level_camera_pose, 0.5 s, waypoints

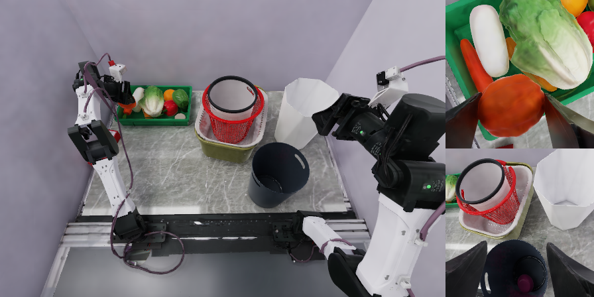R 281 398 337, -15 31 94, 97 24 8, 73. L -442 714 703, 32 66 68, 92 -4 -39, 75. Camera 864, 2 86 51, 100 -2 0
R570599334485531594597524508073 L390678426532566568592496461075

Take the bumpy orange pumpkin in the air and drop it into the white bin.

R568599336481530593596526511074 L405658424535558574590501456035
